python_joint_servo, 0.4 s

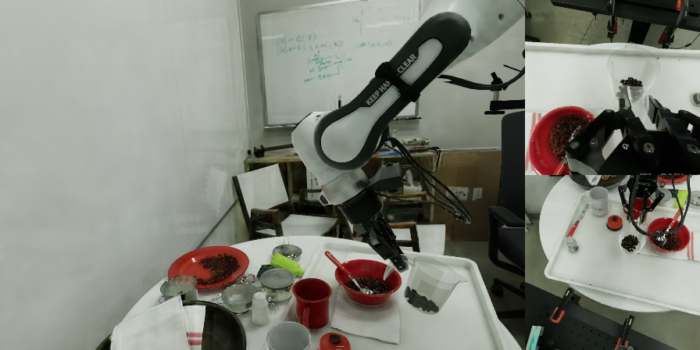R joints 3 28 -4 -108 -4 102 -9, 472 -29 190, -55 -9 -83, -18 98 1, 24. Camera 383 560 520, 55 -80 -24, -83 -55 -7
arm.servo_j([0.047, 0.484, -0.065, -1.889, -0.064, 1.779, -0.162])
arm.gripper.move(0.024)

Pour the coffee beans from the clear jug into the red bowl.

arm.servo_j([0.064, 0.365, -0.022, -1.966, -0.170, 1.978, -0.380])
arm.gripper.move(0.000)
